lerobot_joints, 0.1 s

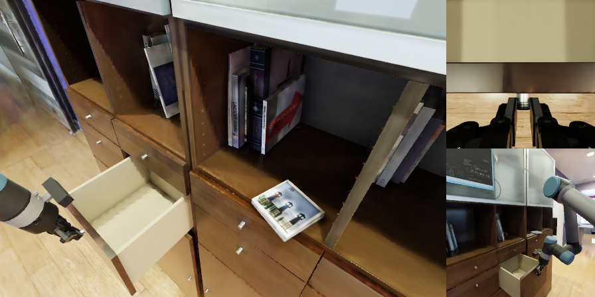R joints -194 -37 134 -204 -86 -14, 477 37 -179, 29 0 -96, 0 -100 0, 11. Camera 458 -510 430, 59 49 -64, 64 -77 0
{"j1.pos": -194.1, "j2.pos": -36.8, "j3.pos": 134.3, "j4.pos": -203.9, "j5.pos": -85.7, "j6.pos": -13.6, "grip.pos": 13}

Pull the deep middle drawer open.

{"j1.pos": -194.3, "j2.pos": -38.0, "j3.pos": 136.1, "j4.pos": -201.4, "j5.pos": -86.6, "j6.pos": -13.9, "grip.pos": 0}
